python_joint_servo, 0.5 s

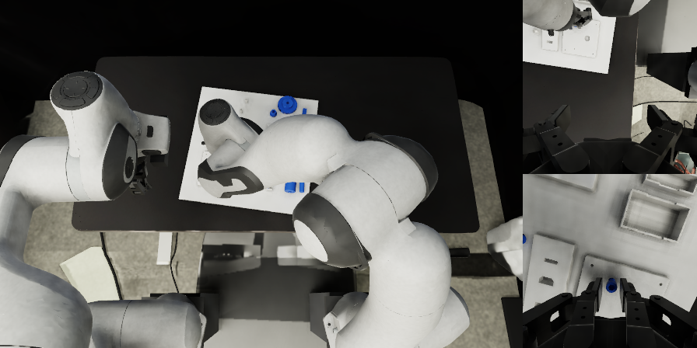R joints 25 28 13 -123 -12 150 85, 437 107 44, -1 0 -100, -99 -12 1, 21. L joints 1 -42 0 -153 0 112 45, 329 255 327, 0 -1 -100, -100 -2 0, 85. Camera 62 6 1108, 31 0 -95, 0 -100 0
right.servo_j([0.437, 0.493, 0.229, -2.151, -0.207, 2.620, 1.491])
right.gripper.move(0.021)
left.servo_j([0.011, -0.726, 0.006, -2.667, -0.005, 1.947, 0.792])
left.gripper.move(0.085)

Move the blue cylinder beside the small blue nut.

right.servo_j([0.404, 0.418, 0.249, -2.172, -0.180, 2.566, 1.439])
